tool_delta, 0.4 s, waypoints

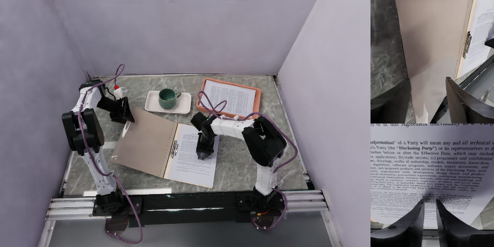R 85 940 406, -10 99 -2, 97 10 -21, 18. L -267 847 551, 62 77 13, 78 -61 -14, 50. Camera 957, 1 85 53, 100 -1 0

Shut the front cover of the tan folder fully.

R502496447500502500499 L497524494495500500501
